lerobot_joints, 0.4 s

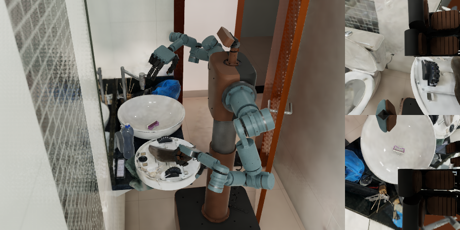R joints 144 -28 56 116 -90 37 -28, 337 -306 371, 14 -21 -97, -90 -44 -4, 112, tips -77 -54 120, -108 -177 112, -88 -197 104, -14 -81 61, 5 -92 53. L joints -69 -80 -142 131 -107 -105 -86, 262 307 165, 34 37 -86, 67 -74 -5, 147, tips -80 47 121, -119 211 86, -92 221 83, -12 82 60, 8 92 53. Camera 464 1496 1307, -9 -82 -56, -99 11 0
{"right_j1.pos": 143.6, "right_j2.pos": -28.3, "right_j3.pos": 56.3, "right_j4.pos": 115.8, "right_j5.pos": -90.2, "right_j6.pos": 36.5, "right_j7.pos": -27.8, "right_grip.pos": 78, "right_thumb_x.pos": -77.0, "right_thumb_y.pos": -53.9, "right_thumb_z.pos": 120.2, "right_index_x.pos": -108.2, "right_index_y.pos": -177.0, "right_index_z.pos": 111.8, "right_middle_x.pos": -88.3, "right_middle_y.pos": -197.3, "right_middle_z.pos": 103.6, "right_ring_x.pos": -14.1, "right_ring_y.pos": -81.2, "right_ring_z.pos": 61.0, "right_little_x.pos": 5.4, "right_little_y.pos": -92.0, "right_little_z.pos": 53.0, "left_j1.pos": -68.9, "left_j2.pos": -79.6, "left_j3.pos": -142.2, "left_j4.pos": 131.4, "left_j5.pos": -106.9, "left_j6.pos": -105.4, "left_j7.pos": -85.8, "left_grip.pos": 100, "left_thumb_x.pos": -80.4, "left_thumb_y.pos": 47.1, "left_thumb_z.pos": 120.6, "left_index_x.pos": -118.6, "left_index_y.pos": 211.4, "left_index_z.pos": 85.6, "left_middle_x.pos": -91.7, "left_middle_y.pos": 221.2, "left_middle_z.pos": 83.2, "left_ring_x.pos": -12.1, "left_ring_y.pos": 82.1, "left_ring_z.pos": 60.3, "left_little_x.pos": 8.4, "left_little_y.pos": 91.6, "left_little_z.pos": 52.7}

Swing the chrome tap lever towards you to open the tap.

{"right_j1.pos": 138.0, "right_j2.pos": -26.5, "right_j3.pos": 61.0, "right_j4.pos": 114.5, "right_j5.pos": -85.1, "right_j6.pos": 36.7, "right_j7.pos": -34.2, "right_grip.pos": 77, "right_thumb_x.pos": -76.7, "right_thumb_y.pos": -54.1, "right_thumb_z.pos": 120.1, "right_index_x.pos": -108.2, "right_index_y.pos": -176.9, "right_index_z.pos": 111.8, "right_middle_x.pos": -87.9, "right_middle_y.pos": -196.7, "right_middle_z.pos": 104.0, "right_ring_x.pos": -14.1, "right_ring_y.pos": -81.5, "right_ring_z.pos": 61.7, "right_little_x.pos": 5.4, "right_little_y.pos": -92.3, "right_little_z.pos": 53.7, "left_j1.pos": -68.9, "left_j2.pos": -79.6, "left_j3.pos": -142.2, "left_j4.pos": 131.4, "left_j5.pos": -106.9, "left_j6.pos": -105.4, "left_j7.pos": -85.8, "left_grip.pos": 99, "left_thumb_x.pos": -80.7, "left_thumb_y.pos": 47.0, "left_thumb_z.pos": 120.6, "left_index_x.pos": -118.8, "left_index_y.pos": 211.7, "left_index_z.pos": 85.3, "left_middle_x.pos": -91.9, "left_middle_y.pos": 221.5, "left_middle_z.pos": 82.9, "left_ring_x.pos": -12.1, "left_ring_y.pos": 82.4, "left_ring_z.pos": 61.0, "left_little_x.pos": 8.4, "left_little_y.pos": 91.7, "left_little_z.pos": 52.9}
